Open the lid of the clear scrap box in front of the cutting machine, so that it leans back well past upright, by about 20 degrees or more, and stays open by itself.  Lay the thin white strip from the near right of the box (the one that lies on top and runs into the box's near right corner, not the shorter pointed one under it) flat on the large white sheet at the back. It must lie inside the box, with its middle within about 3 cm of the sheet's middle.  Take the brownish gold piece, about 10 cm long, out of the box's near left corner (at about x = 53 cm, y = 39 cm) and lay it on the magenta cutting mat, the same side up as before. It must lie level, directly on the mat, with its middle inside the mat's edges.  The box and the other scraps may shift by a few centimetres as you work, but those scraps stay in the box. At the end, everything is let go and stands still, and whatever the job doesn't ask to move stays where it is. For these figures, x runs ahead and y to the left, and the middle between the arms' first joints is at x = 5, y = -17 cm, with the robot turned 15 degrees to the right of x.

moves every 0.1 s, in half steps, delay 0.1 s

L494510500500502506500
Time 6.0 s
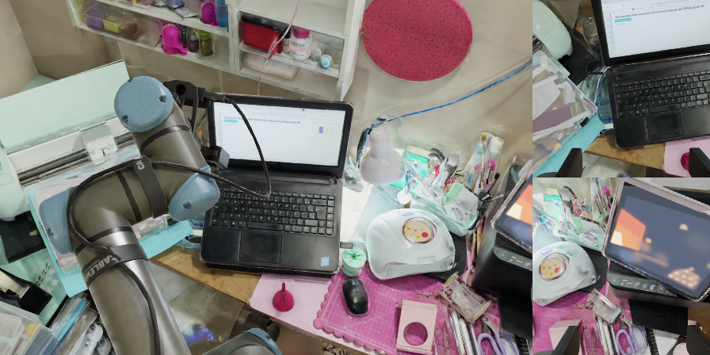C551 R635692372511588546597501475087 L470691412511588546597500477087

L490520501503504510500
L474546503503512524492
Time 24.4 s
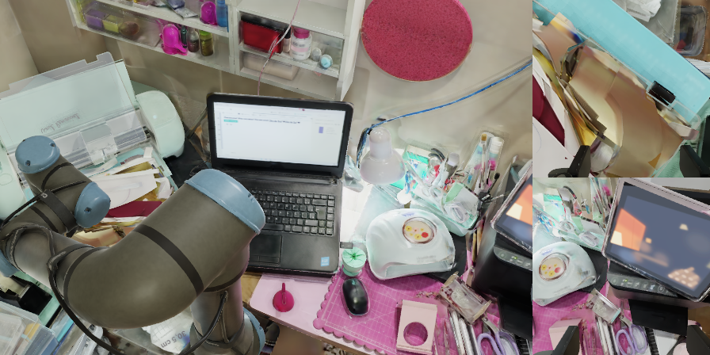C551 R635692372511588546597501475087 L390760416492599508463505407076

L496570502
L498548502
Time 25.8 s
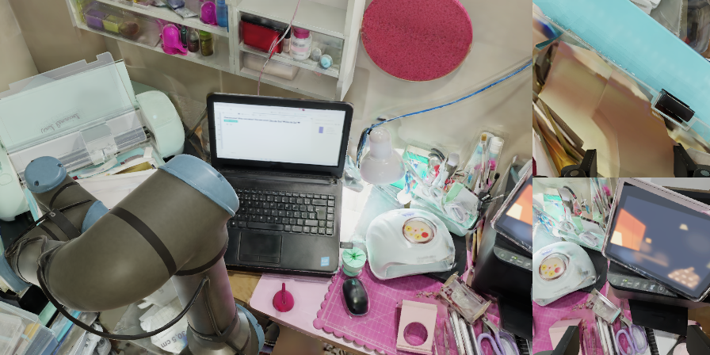C551 R635692372511588546597501475087 L389774416492599509460505408063

L502488500
L500478498
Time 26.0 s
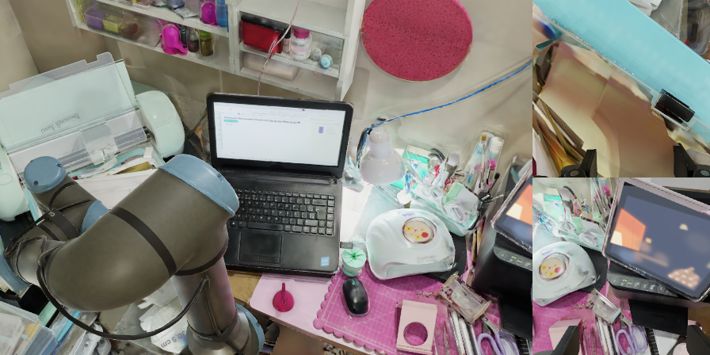C551 R635692372511588546597501475087 L389774416492599508460505408063

L504452496
L502434496
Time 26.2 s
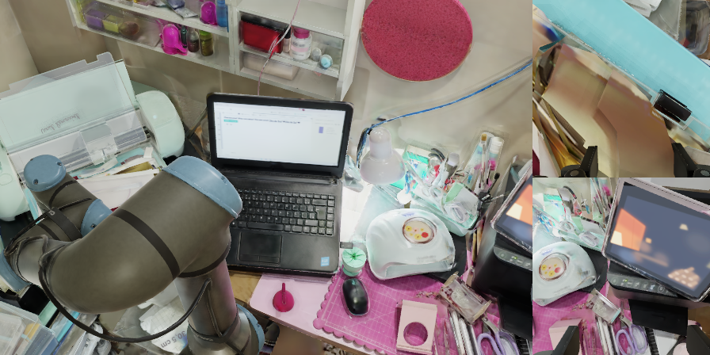C551 R635692372511588546597501475087 L390772416492599508460505408063

L502436498
L502454498
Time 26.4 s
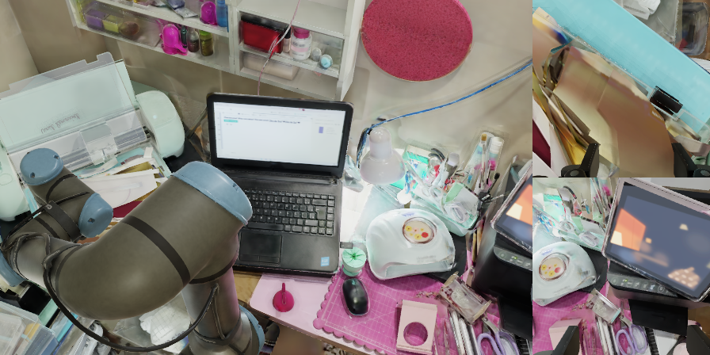C551 R635692372511588546597501475087 L390766416492599508460505408063

L500478500
L498488500
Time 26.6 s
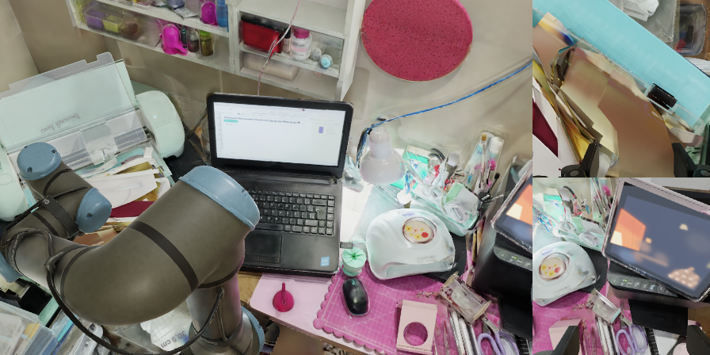C551 R635692372511588546597501475087 L390763415492599508460505408063

L498496502
hold
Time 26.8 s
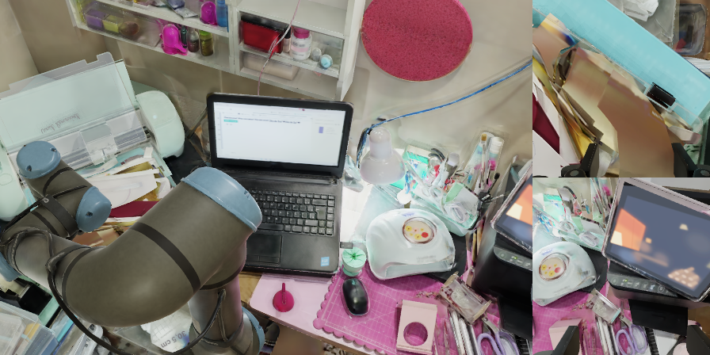C551 R635692372511588546597501475087 L390762415492599508460505408063

hold
L510492497
L522486493
L555476483500498500490
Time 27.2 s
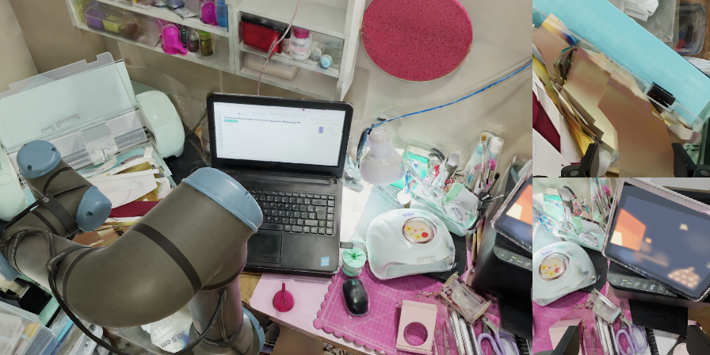C551 R635692372511588546597501475087 L391762415492599509460505408063

L581470477498496498490
L618478467498484498490
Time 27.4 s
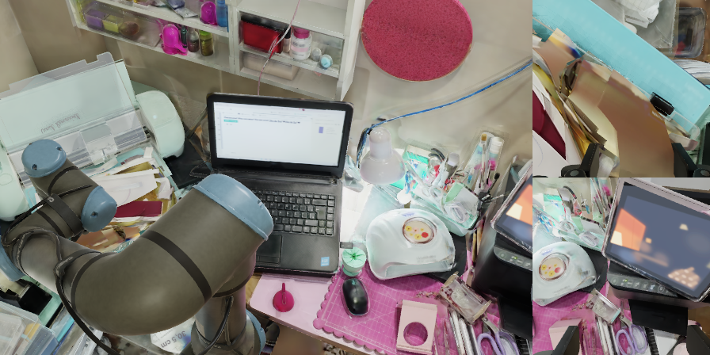C551 R635692372511588546597501475087 L394760414492599509461505408063

L636494462500474496490
L650510456500464496490
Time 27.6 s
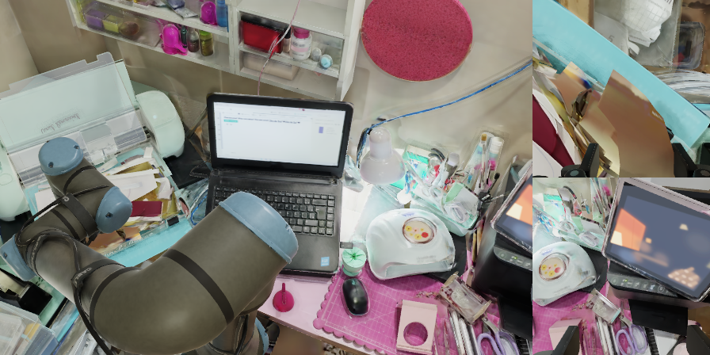C551 R635692372511588546597501475087 L407757411492599507466504406063

L650512456500462496490
L650514456498462496490
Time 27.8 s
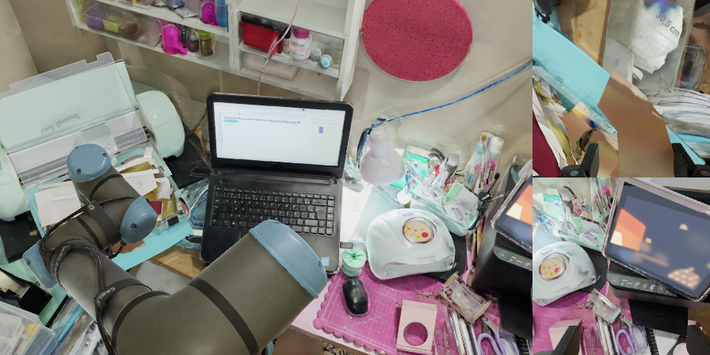C551 R635692372511588546597501475087 L417758408493599507474505404063

L650514458500462496490
L650514458500462496490
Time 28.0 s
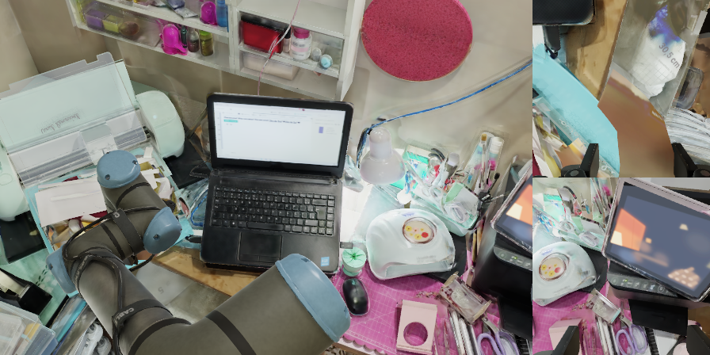C551 R635692372511588546597501475087 L434759403493600505489505401063

L650514458500460498490
L650514456498462498490
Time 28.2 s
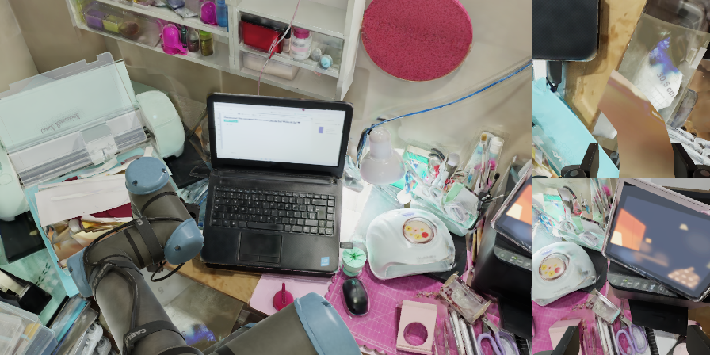C551 R635692372511588546597501475087 L447760399494600505501505400063

L650514456500462496490
L650514456500462496490
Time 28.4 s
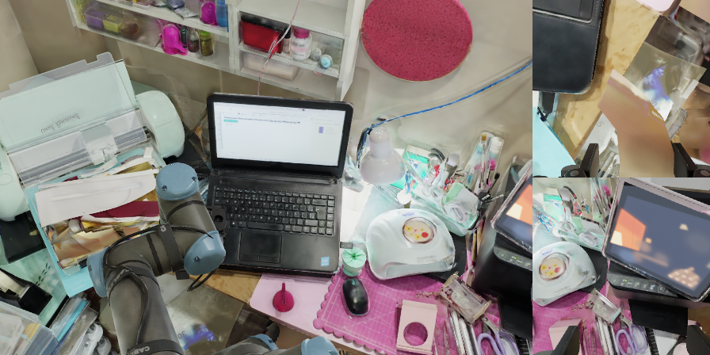C551 R635692372511588546597501475087 L461761396494600503513504401063

L650514456500460496490
L650514456498462496490
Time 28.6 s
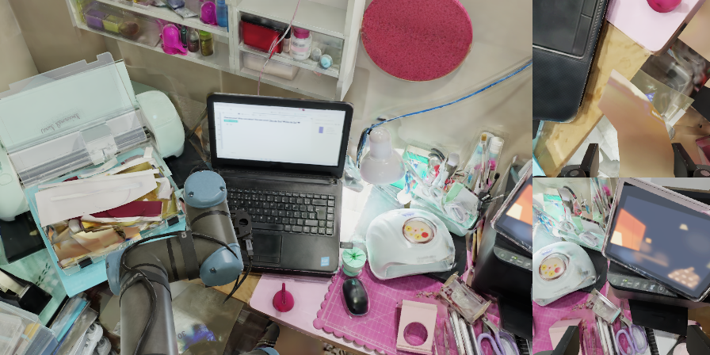C551 R635692372511588546597501475087 L474762392495600503525504403063

L650514456498462496490
L650512458500462496490
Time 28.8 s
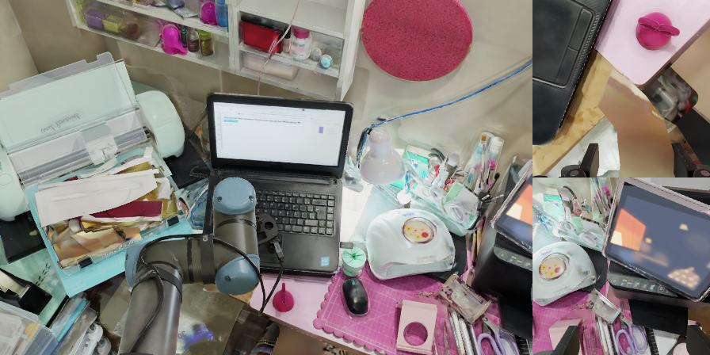C551 R635692372511588546597501475087 L488764388496600502537503407063

L650514458500460496490
L650514458500462496490
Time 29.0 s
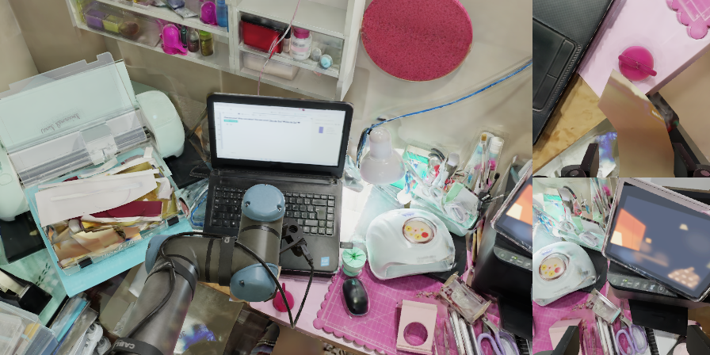C551 R635692372511588546597501475087 L498765385496600501545503411063

L650514458500462496490
L652512458500462496490
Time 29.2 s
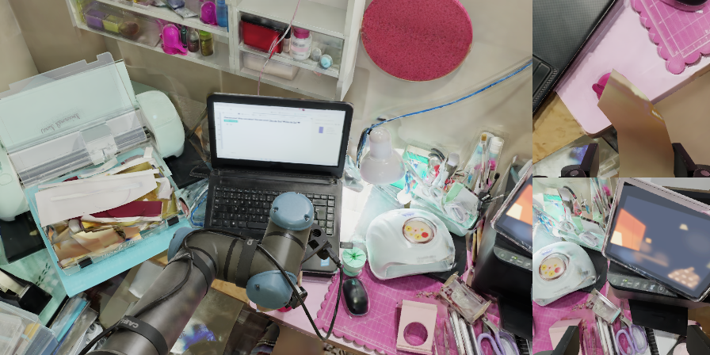C551 R635692372511588546597501475087 L511766381497600501556502417063

L650512458500460496490
L648520460498468498490
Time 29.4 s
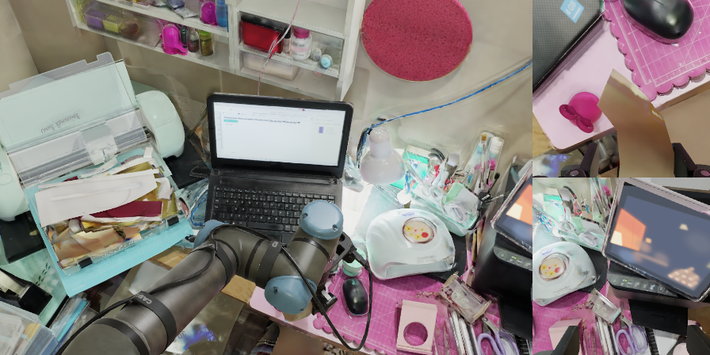C551 R635692372511588546597501475087 L528767376499600500568501427063

L646530460500474498490
L628540465500486498490
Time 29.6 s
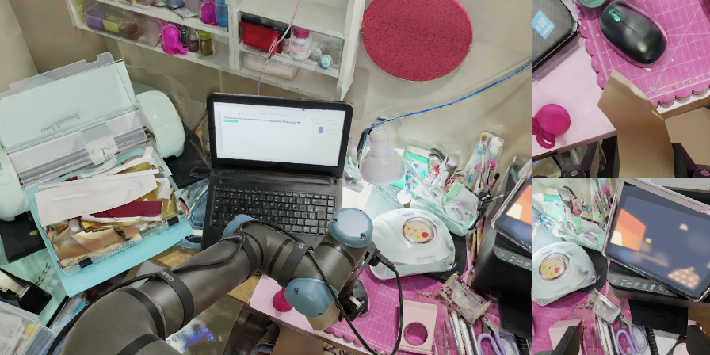C551 R635692372511588546597501475087 L538768373499600500574501433063

L610544468500494498490
L573536478
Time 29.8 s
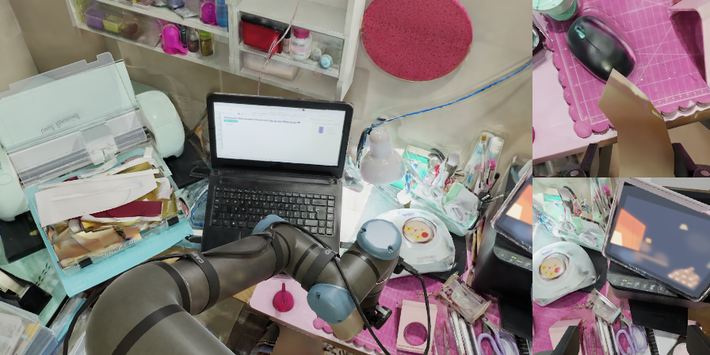C551 R635692372511588546597501475087 L553773369500600500578500437063

L551524485
L520510495
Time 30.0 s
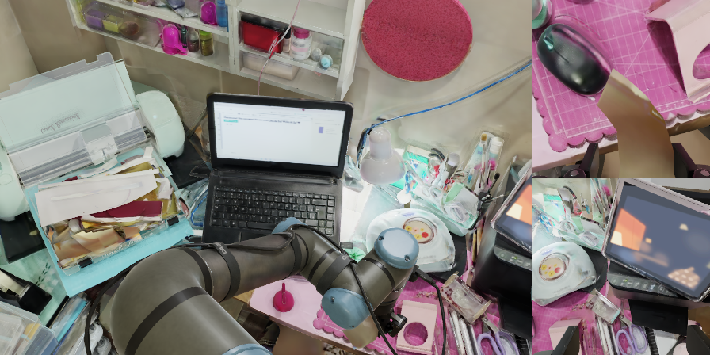C551 R635692372511588546597501475087 L560776367500600500578500437063

L510504497
hold
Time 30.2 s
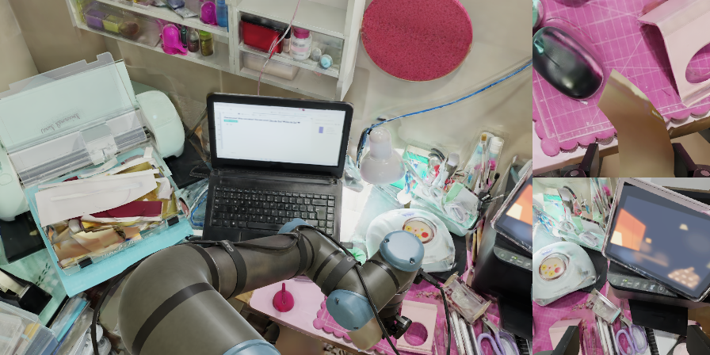C551 R635692372511588546597501475087 L561777367500600500578500437063

hold
L508508502500506500490
L514516503500510500490
L525544509500520500490
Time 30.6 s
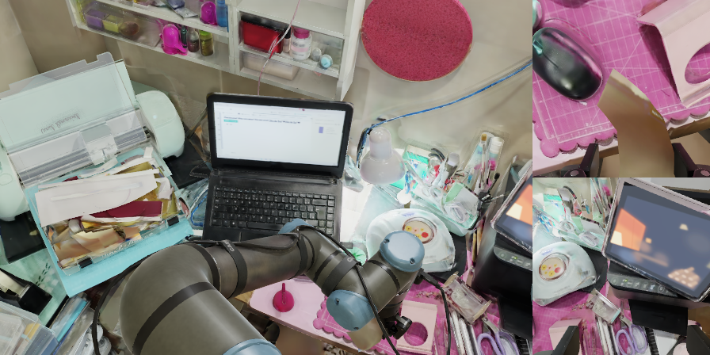C551 R635692372511588546597501475087 L562777367500600500577500436063

L529564510500524500490
L520576507500518500490
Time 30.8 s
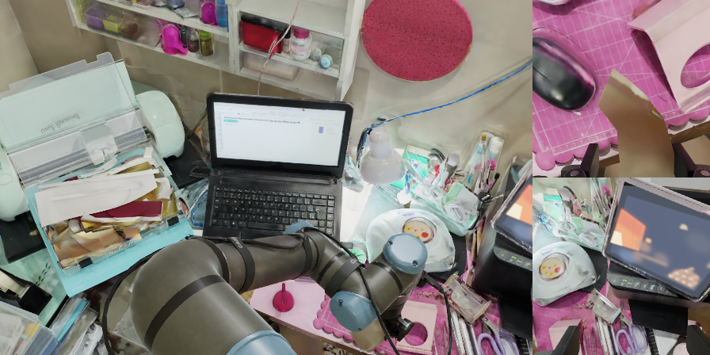C551 R635692372511588546597501475087 L564781368500600500573500431063

L510570501500508500490
L500552500
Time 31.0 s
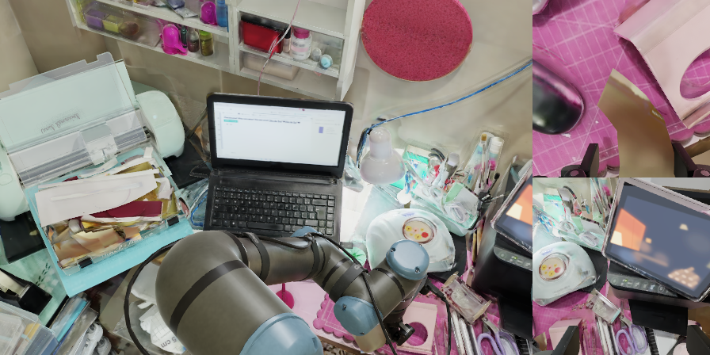C551 R635692372511588546597501475087 L566788368500600500569500427063

L500538500
L498520500
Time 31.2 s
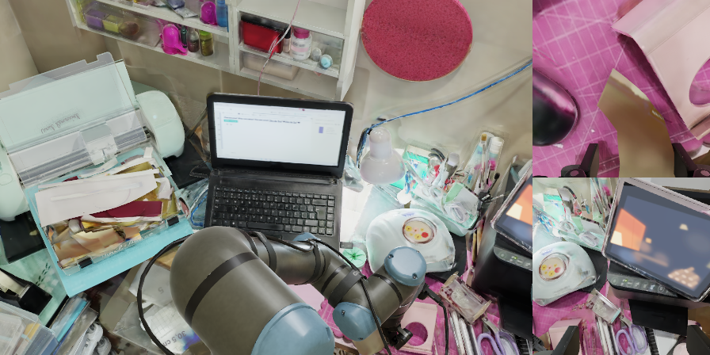C551 R635692372511588546597501475087 L567793368500600500568500427063

L498516498
L498508498500500502514
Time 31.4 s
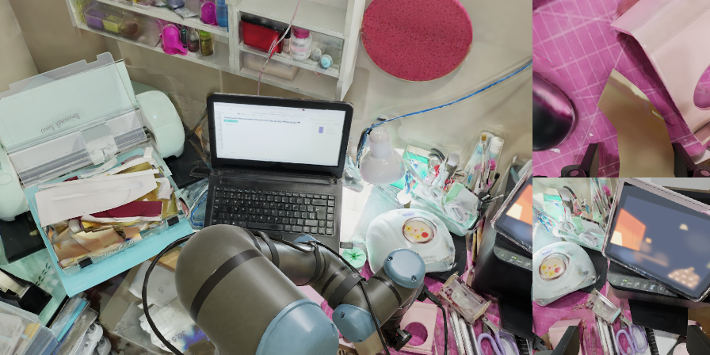C551 R635692372511588546597501475087 L567794368500600500568500427063

L498506500500500502507
L498502500500500500508
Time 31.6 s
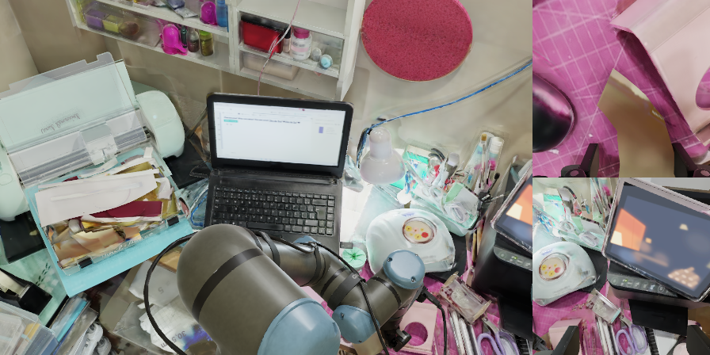C551 R635692372511588546597501475087 L566795368500600500568500427065

hold
hold
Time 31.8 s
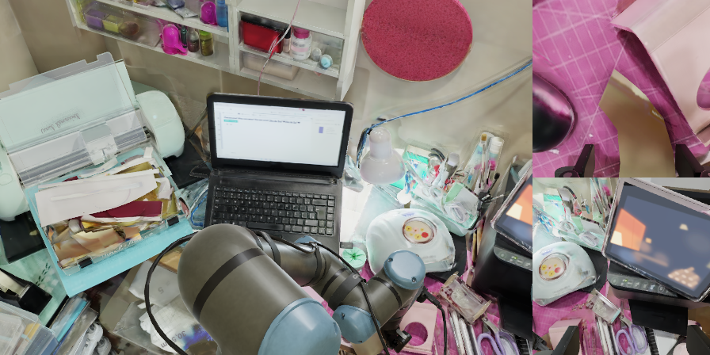C551 R635692372511588546597501475087 L566795368500600500568500427070

hold
hold
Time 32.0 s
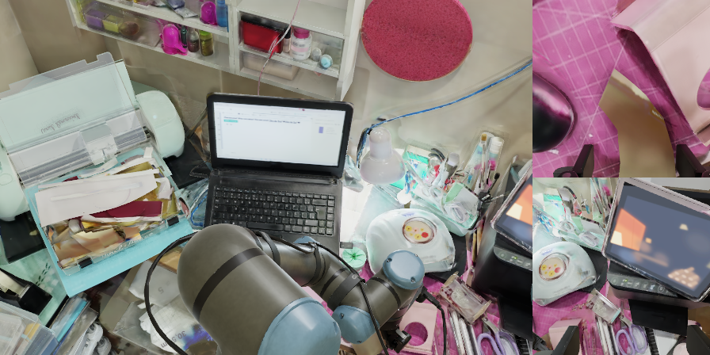C551 R635692372511588546597501475087 L566795368500600500568500427071

hold
L500484500
L500468500
L498424498
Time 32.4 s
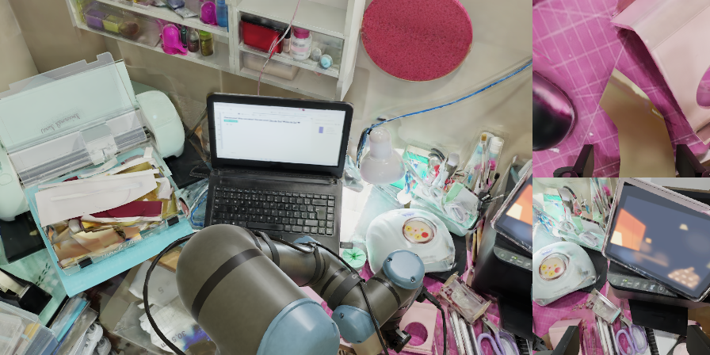C551 R635692372511588546597501475087 L566794368500600500568500427071

L496394496
L487372487500500500513
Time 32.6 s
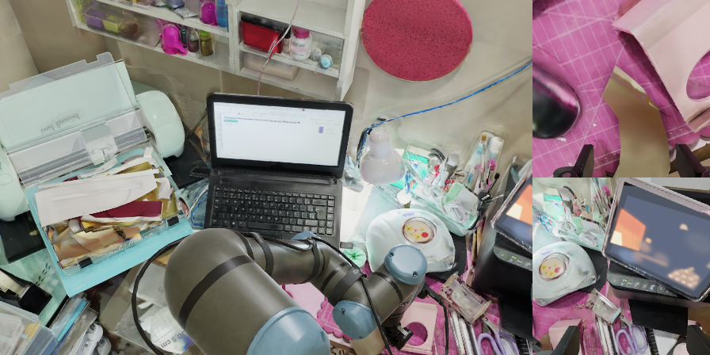C551 R635692372511588546597501475087 L566787368500600500568500427071

L477378479500500500512
L477408479500500500515
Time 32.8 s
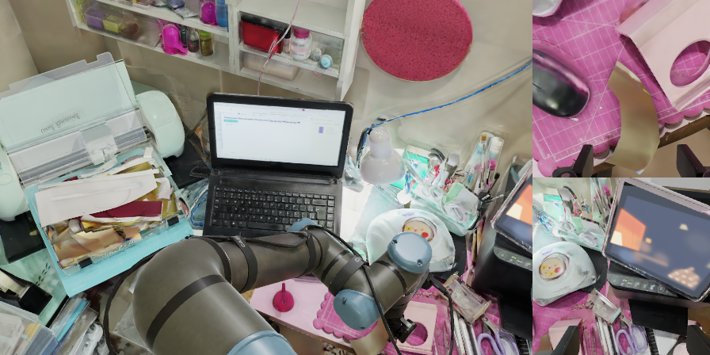C551 R635692372511588546597501475087 L564776367500600499568500427077

L483436485
L494474492
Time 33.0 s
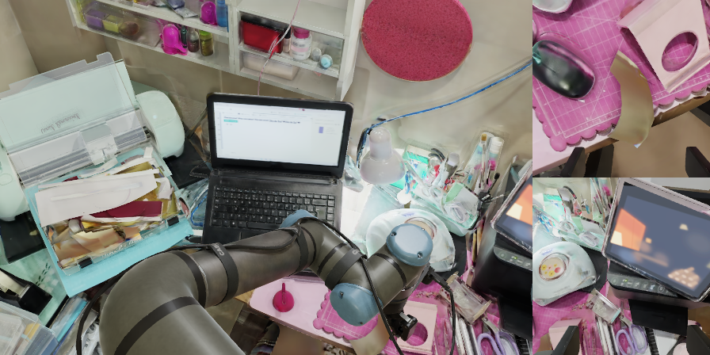C551 R635692372511588546597501475087 L563768365500600500568500427083

L498488498
hold
